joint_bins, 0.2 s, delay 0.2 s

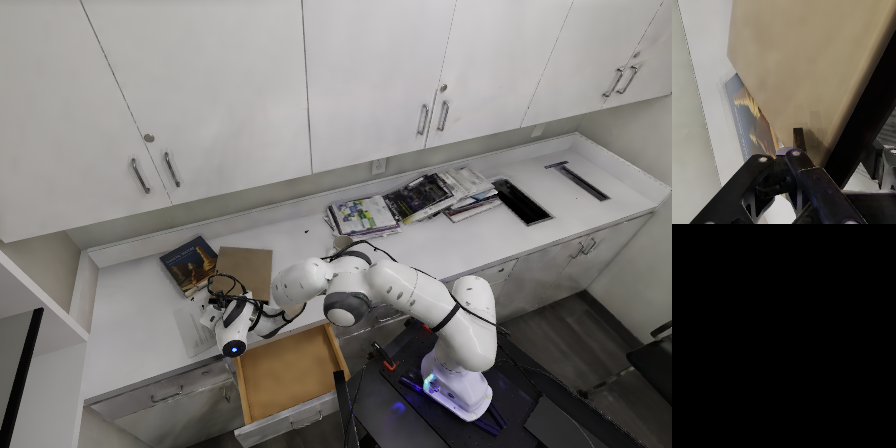R joints 33 69 6 -68 -103 132 44, 746 403 41, 87 -23 -44, -40 21 -89, 43. Camera -100 558 1185, 53 -47 -71, -67 -75 0

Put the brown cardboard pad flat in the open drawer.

133 125 123 124 122 122 143 77
